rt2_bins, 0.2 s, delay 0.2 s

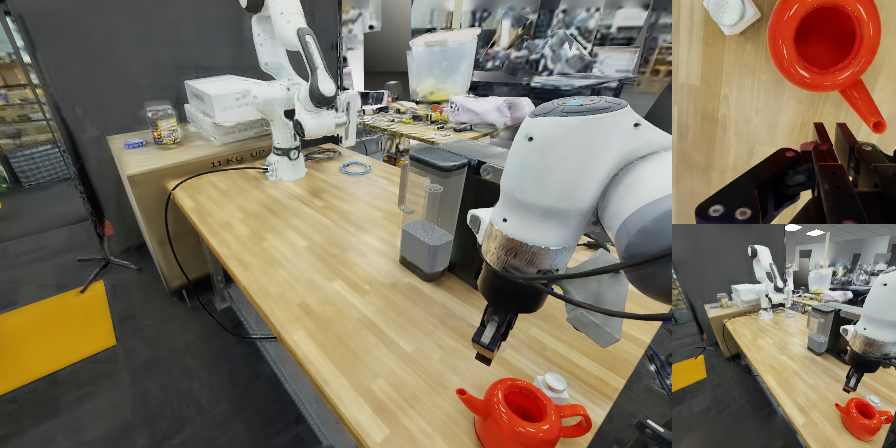R 355 317 136, 3 0 -100, -38 92 -1, 12. Camera 165 645 536, 78 -37 -50, -44 -90 -2

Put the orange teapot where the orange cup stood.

0 111 130 121 128 130 131 122
